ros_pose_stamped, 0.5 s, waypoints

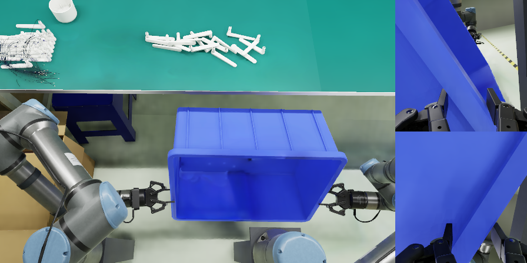R 224 -600 375, 6 98 -17, -98 3 -20, 47. L 223 47 377, 9 -99 -6, -98 -8 -19, 46. Camera 20 -44 1694, 36 -1 -93, 1 -100 2
right_pose: {position: {x: 0.2243, y: -0.5997, z: 0.3746}, orientation: {x: -0.577, y: 0.502, z: 0.392, w: 0.512}}
right_gripper: {position: 0.0469}
left_pose: {position: {x: 0.2235, y: 0.0470, z: 0.3768}, orientation: {x: 0.489, y: -0.538, z: 0.549, w: 0.413}}
left_gripper: {position: 0.0463}

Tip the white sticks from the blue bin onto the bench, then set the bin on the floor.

right_pose: {position: {x: 0.2399, y: -0.6130, z: 0.3664}, orientation: {x: -0.510, y: 0.571, z: 0.477, w: 0.432}}
right_gripper: {position: 0.0237}
left_pose: {position: {x: 0.2406, y: 0.0307, z: 0.3687}, orientation: {x: 0.565, y: -0.471, z: 0.471, w: 0.487}}
left_gripper: {position: 0.0243}
